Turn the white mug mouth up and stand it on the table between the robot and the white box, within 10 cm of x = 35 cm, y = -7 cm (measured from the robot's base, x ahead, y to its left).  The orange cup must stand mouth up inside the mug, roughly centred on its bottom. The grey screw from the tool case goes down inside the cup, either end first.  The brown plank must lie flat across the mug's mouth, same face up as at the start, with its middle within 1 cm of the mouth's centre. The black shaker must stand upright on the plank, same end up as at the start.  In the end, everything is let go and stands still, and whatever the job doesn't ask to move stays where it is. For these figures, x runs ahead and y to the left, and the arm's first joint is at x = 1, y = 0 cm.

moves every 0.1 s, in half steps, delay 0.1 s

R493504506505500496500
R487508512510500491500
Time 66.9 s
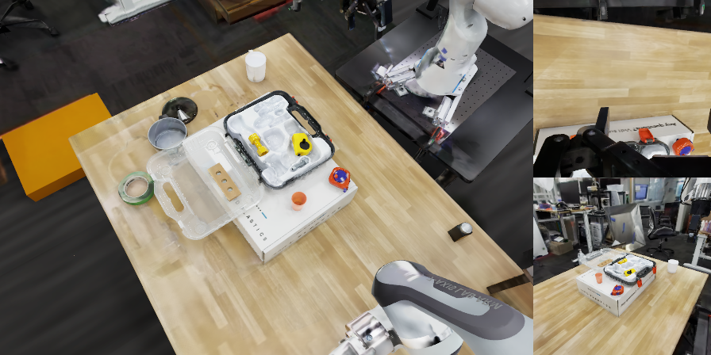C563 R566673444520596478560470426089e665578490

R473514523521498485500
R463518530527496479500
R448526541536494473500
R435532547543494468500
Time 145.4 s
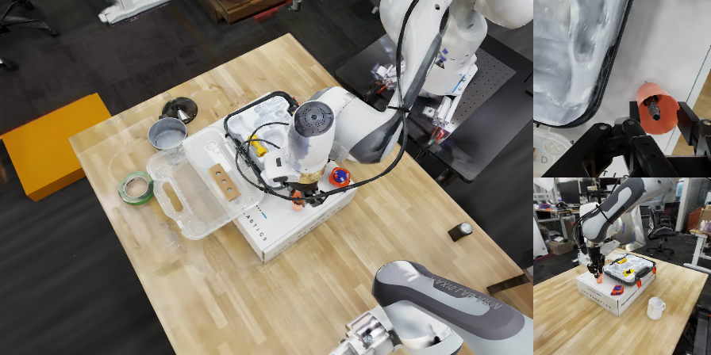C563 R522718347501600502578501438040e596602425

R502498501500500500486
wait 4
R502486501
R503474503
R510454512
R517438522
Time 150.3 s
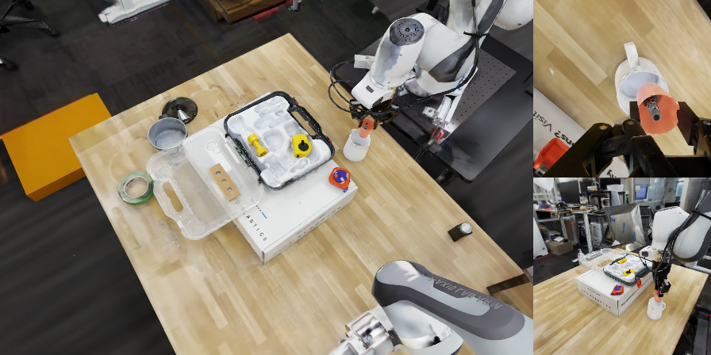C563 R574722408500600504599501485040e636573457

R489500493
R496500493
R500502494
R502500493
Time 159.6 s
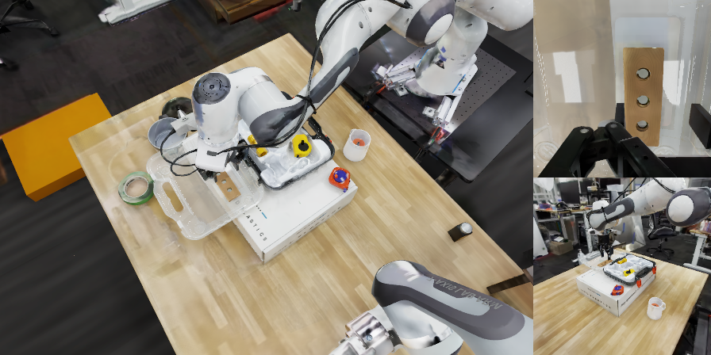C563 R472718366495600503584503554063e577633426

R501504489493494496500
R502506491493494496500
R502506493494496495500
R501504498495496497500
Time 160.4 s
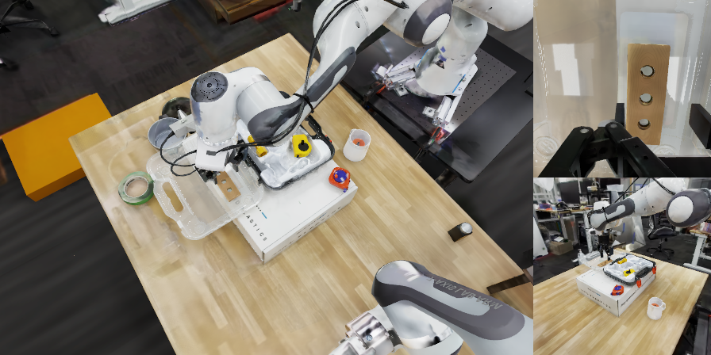C563 R472719365496600500582503557063e576634427

hold
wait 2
R498502499
R491504498500502500500
R487514498
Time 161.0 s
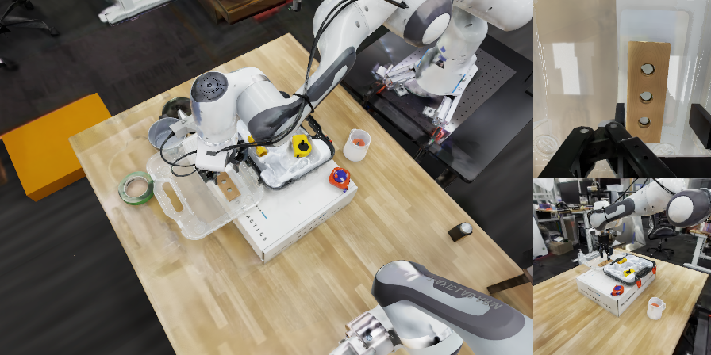C563 R472719365496600499582504557063e576635427

R485522498
R489534499
R491542498
R493538498
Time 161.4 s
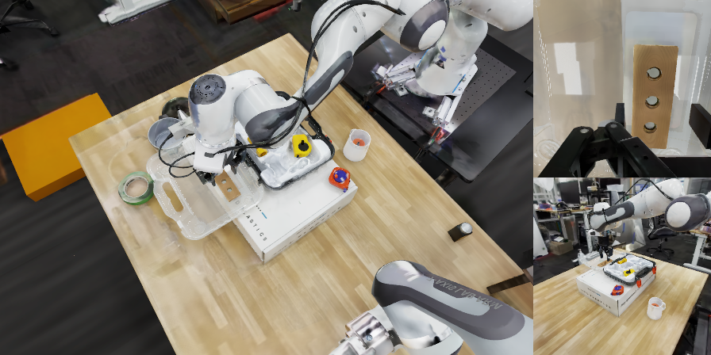C563 R471721364496600499582504556063e575639427

R493532498
R495522497502502499494
R497514497502502499494
R499508496
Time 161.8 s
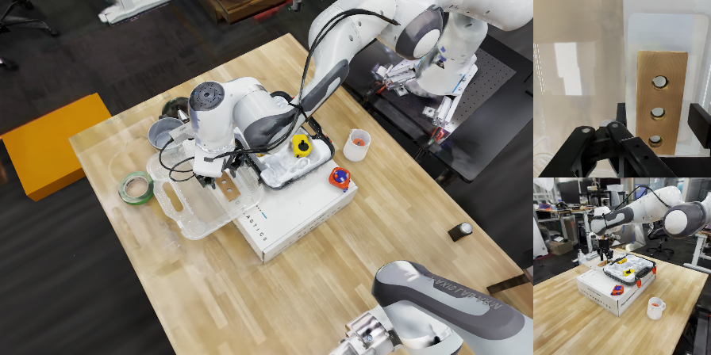C563 R470726365496600499583504556059e574644426

R501504496
R501502498
R503502497
R504502499502500499472
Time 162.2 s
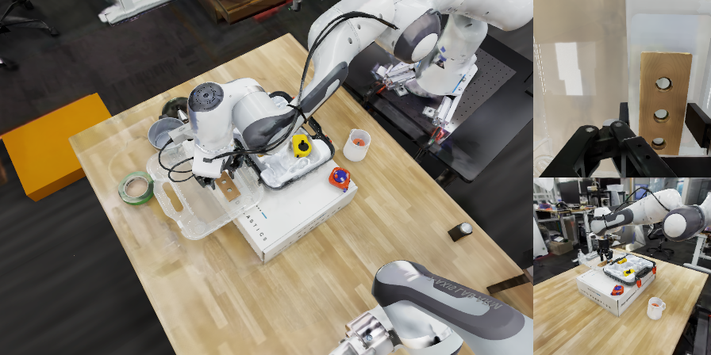C563 R469726364496600499583504556057e574646426

R503502497502500499472
R502502499502500499475
R499502502502500499484
R497502503501500502488
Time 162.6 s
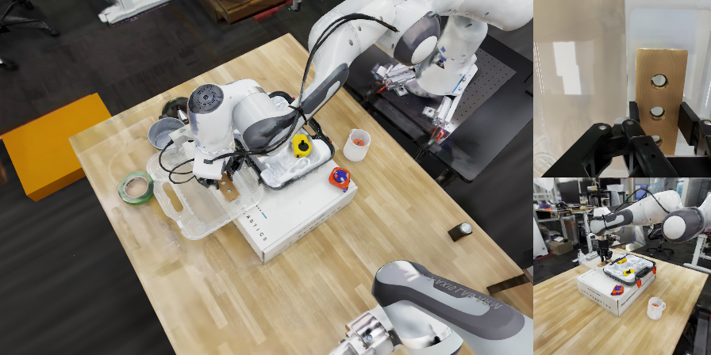C563 R470726364497600499583503556040e574647426

R497502503501500502488e500498500
R499502502501500502488e500494500
hold
Re500494500
Re500494500
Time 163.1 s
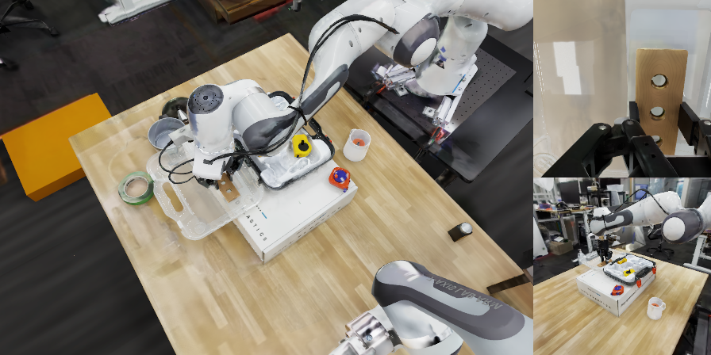C563 R470726364497600499583503556040e574648426

Re500494500
R501490504e500486500
R503480503e502478501
R506460507
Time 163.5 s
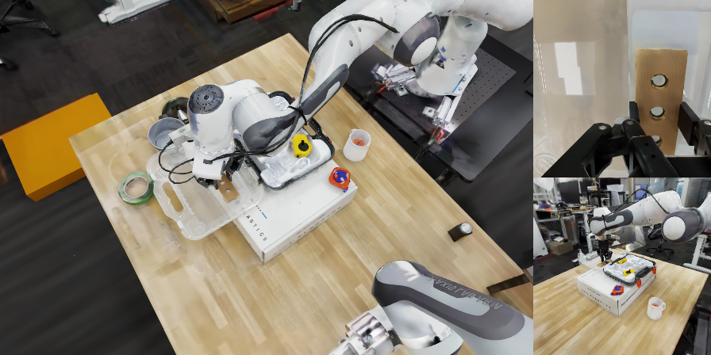C563 R469726364496600499583504556040e574647426

R512442505e506434507
R525422507
R535408512
R554400519
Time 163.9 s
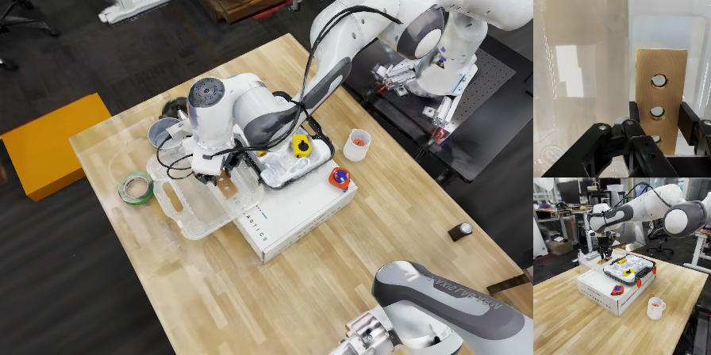C563 R469720364494600499582505556040e575640426

R569398527
R589406538500504494490
R603418544500504494490
R616442546501506496490
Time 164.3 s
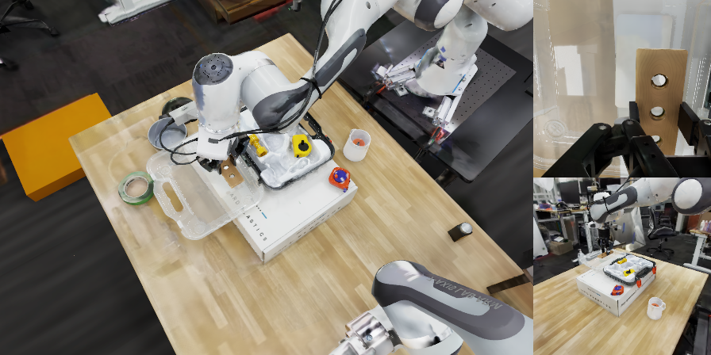C563 R475707367494600499582505556040e579622429

R625462548501506496490
R613480541499506496490
R612488539499506496490
R610488538498506499490
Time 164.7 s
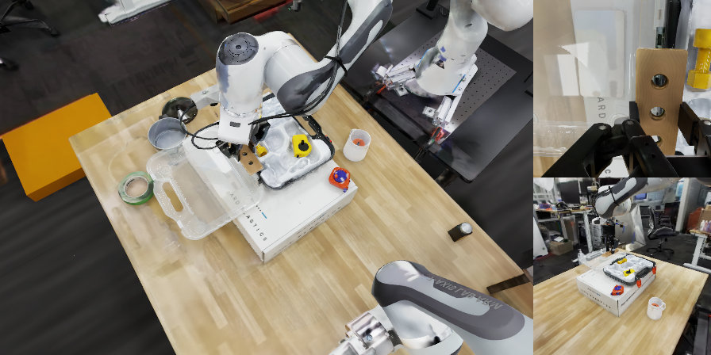C563 R486702372495600500584504554040e587606434

R605484535498506501490
R607482535496508501490
R608478532496508501490
R610478532497508503490
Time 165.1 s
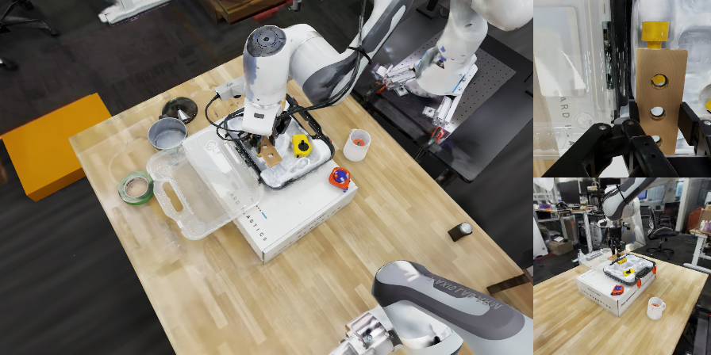C563 R501703379497600501586503551040e596594439

R584478521497504503490
R585478518497504503490
R586480516497506503490
R595480517497506503490
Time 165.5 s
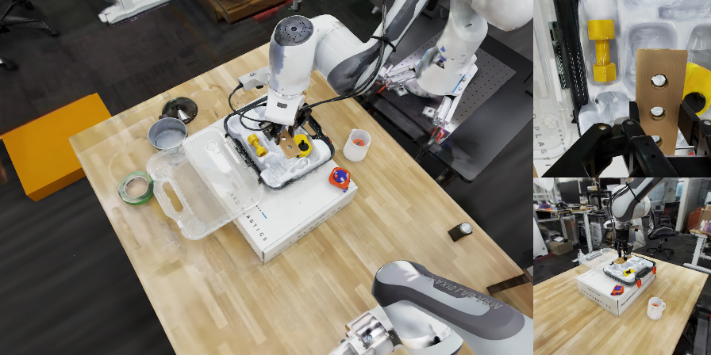C563 R513703385497600501588503547040e605586443

R578480508497504503490
R581478507497504505490
R584478508497504505490
R591480512497506505490
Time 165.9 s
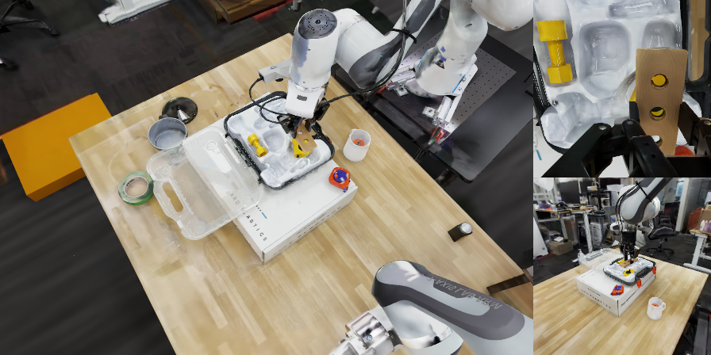C563 R524704390497600501590502544040e613581447

R575478505495504506490
R575482507495504506490
R578484508495504506490
R587488511497506505490
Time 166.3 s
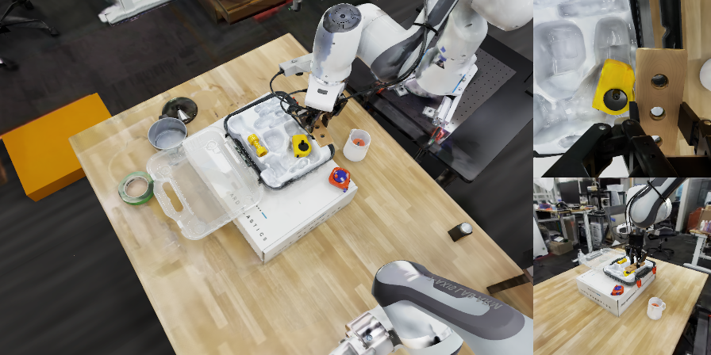C563 R536705395497600501591503541040e621577451

R568486503497504505490
R568492503497504505490
R568498503496504507490
R575508507496504507490
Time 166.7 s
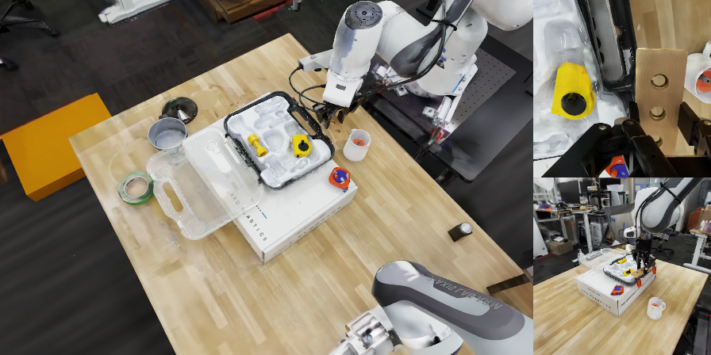C563 R546707399497600501593502538040e627574454

R558500499498502507490
R556506498497502505490
R553514497497502505490
R558526499497502505490
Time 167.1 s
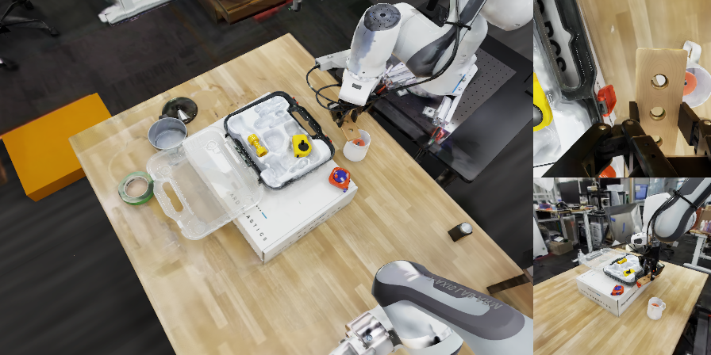C563 R557712404497600501594503534040e633573456

R546518493498500507490
R543524491498500507490
R538528488496498507490
R536532489498498507490
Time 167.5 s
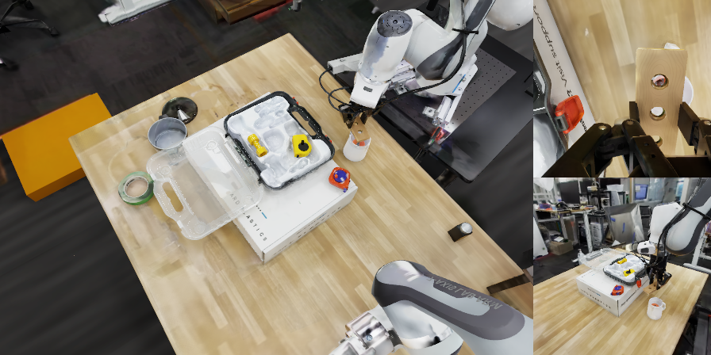C563 R566720408496600501595503532040e634573457

R522520483497498505490
R515522479
R506522473497496505490
R504526472499496504490
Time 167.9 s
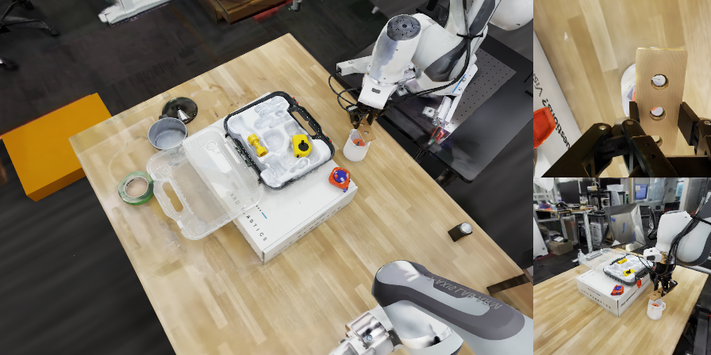C563 R572725411496600500595504531040e633573456

R502526470499496504490
R497516468499494502490
R492512465499494502490
R487510464499494502490
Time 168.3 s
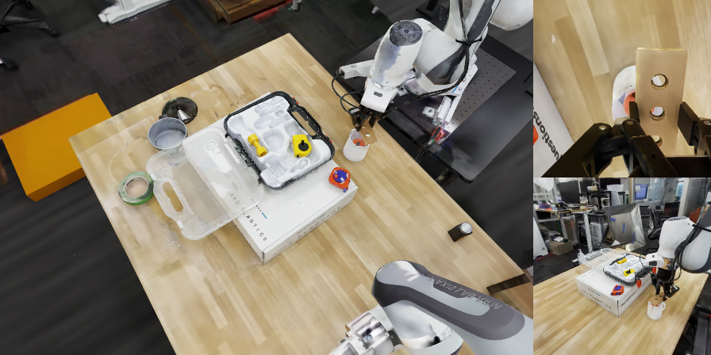C563 R574730412496600500595504530040e630574454

R485510463499494504490
R485512463499494504490
R483508465499494504490
R483508465499494502490
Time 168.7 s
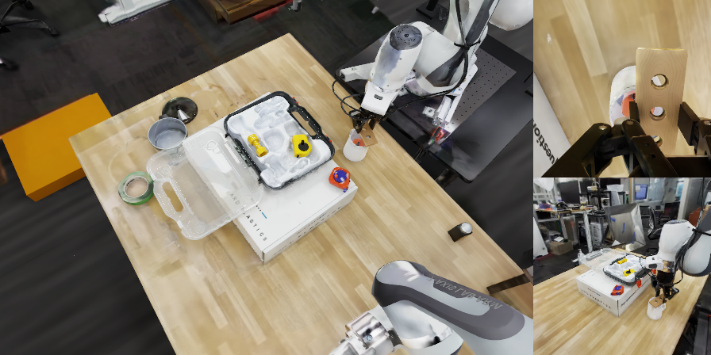C563 R575732412495600501595504530040e628574453

R481508466499494502490
R479504466499494502490
R478500467497494505490
R476496468497494505490
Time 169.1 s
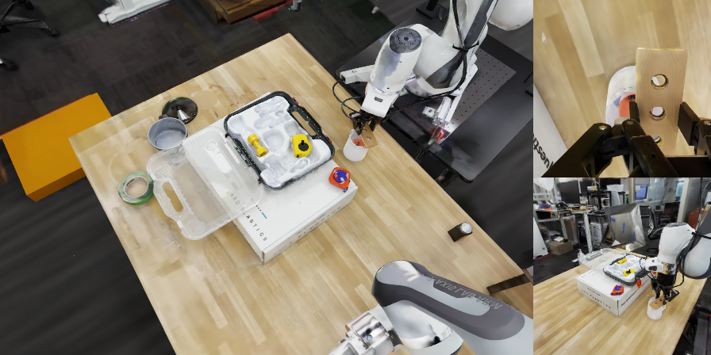C563 R576734412496600501595504530040e626575452

R476494468499494504490
R476494470499494502490
R476494470499494502490
R479494473
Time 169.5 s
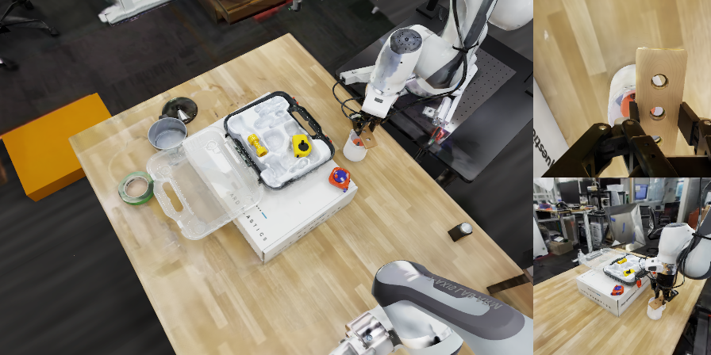C563 R575734411495600500595505531040e625575451

R487498479
R494500487
R498502494
hold
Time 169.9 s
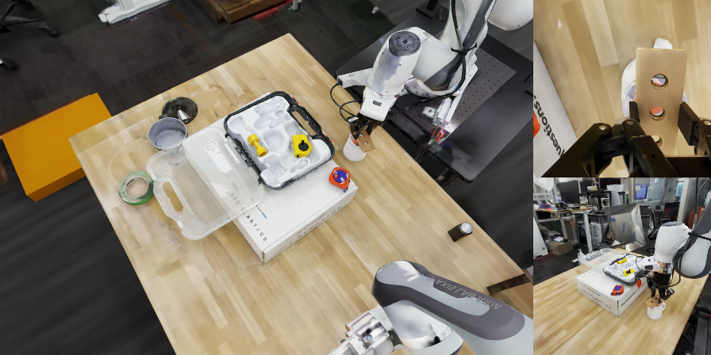C563 R572733407494600499594506533040e624576450

R503500503
R504498505
R503498503
R503496503
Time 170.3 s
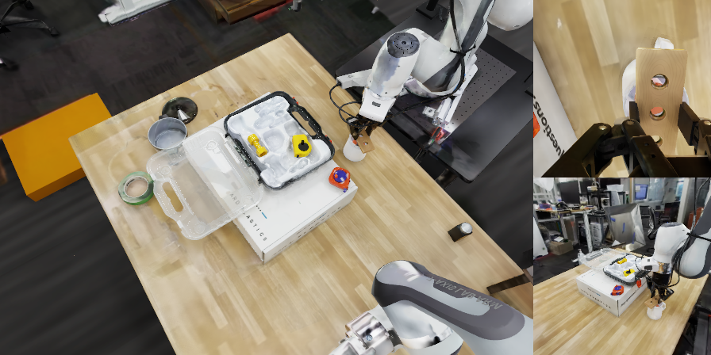C563 R572734407494600499594506533040e624576450

R501496502
R501496502
R501496502
R501496502
R500496500
R500496500
R500496500
R501496502
hold
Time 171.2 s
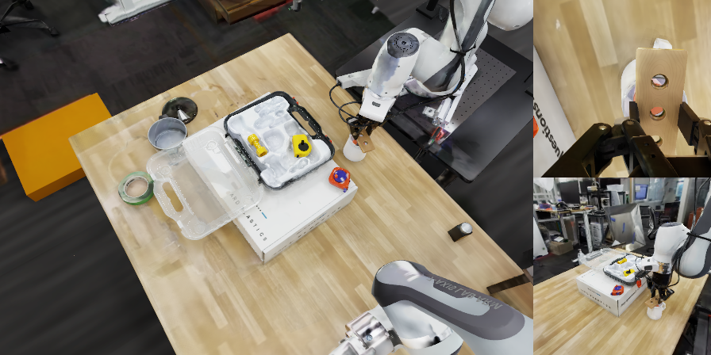C563 R573733407494600500594505533040e624576450

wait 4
R502504499
R500508500
R499512498
R498516499
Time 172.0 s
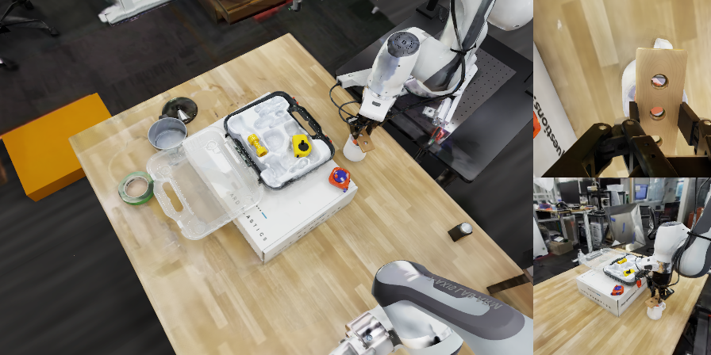C563 R572733407494600500594506533040e624576450

R498516499
R498516499
R496516499
R496514499
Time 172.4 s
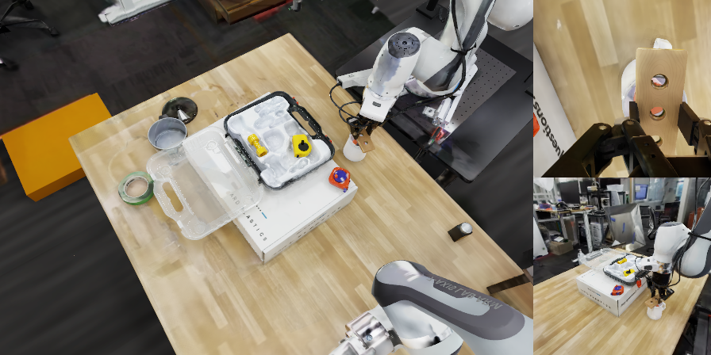C563 R573733407494600500594506533040e624576450

R495512497498500501518
R493510496499500502518
R492506494499500502518
R496502493498500501509
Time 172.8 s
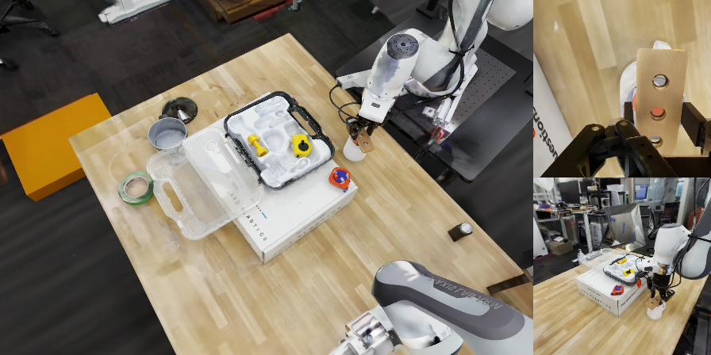C563 R572735408494600500594505533053e622576450

R498500492
R500498494
R503498495
R503498497
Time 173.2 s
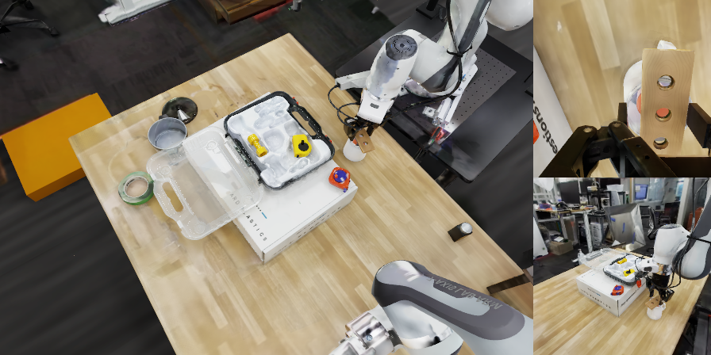C563 R572735407494600500594506533059e621577449

hold
hold
hold
hold
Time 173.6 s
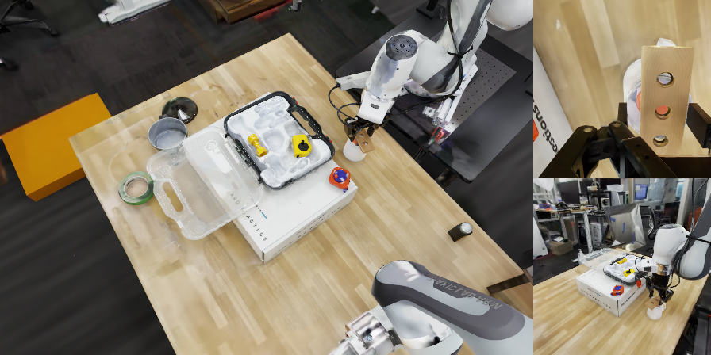C563 R572735407494600499595506532059e622577449

R502488499
R504476499
R513462488
R523452480
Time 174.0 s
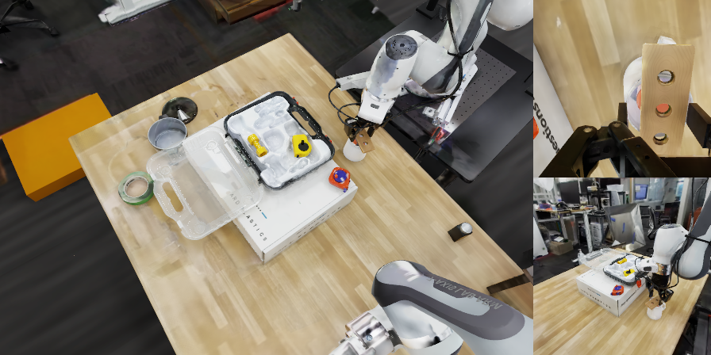C563 R572735406494600499594506532059e622577449

R542450466504500499506
R558452456504500499506
R554460463
R561472461
